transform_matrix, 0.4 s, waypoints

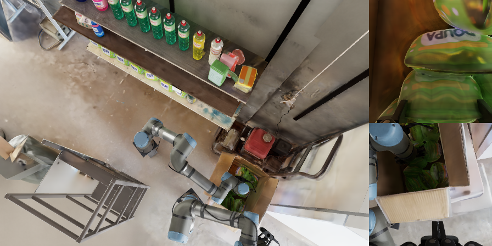R 168 -639 522, 14 20 -97, 19 -97 -17, 1. L 327 -440 71, -2 3 -100, 52 -85 -4, 80. Camera 22 -206 2099, 17 20 -96, 78 -63 0
right matrix: 0.971 0.194 0.140 0.168 0.165 -0.967 0.197 -0.639 0.173 -0.168 -0.970 0.522; gripper: 0.001
left matrix: 0.854 0.520 -0.017 0.327 0.520 -0.853 0.031 -0.440 0.001 -0.035 -0.999 0.071; gripper: 0.080

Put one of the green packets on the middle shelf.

right matrix: 0.971 0.194 0.140 0.168 0.165 -0.967 0.196 -0.639 0.173 -0.168 -0.970 0.522; gripper: 0.000
left matrix: 0.854 0.520 0.003 0.324 0.520 -0.854 -0.029 -0.431 -0.012 0.026 -1.000 0.206; gripper: 0.060
